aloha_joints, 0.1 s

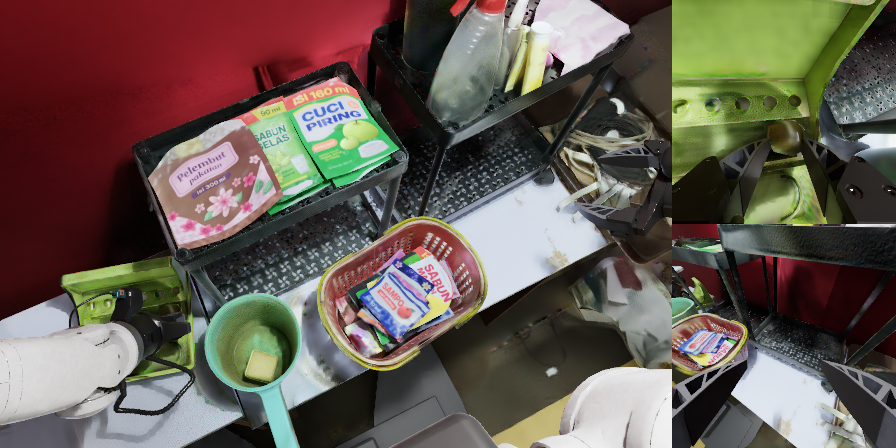R joints 8 37 -28 -93 52 -3 55, 260 -507 235, 70 42 -58, 52 -86 0, 89. L joints 173 64 -105 -95 -136 -13 3, 410 177 24, 36 -28 -89, -34 -93 16, 44. Camera 102 -2 907, 36 -17 -92, -42 -91 0
[3.023, 1.125, -1.836, -1.664, -2.366, -0.226, 0.055, 0.49, 0.132, 0.641, -0.492, -1.625, 0.903, -0.054, 0.953, 0.99]

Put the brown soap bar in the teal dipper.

[3.008, 1.119, -1.829, -1.688, -2.362, -0.233, 0.062, 0.00, 0.132, 0.641, -0.492, -1.625, 0.903, -0.054, 0.953, 0.99]
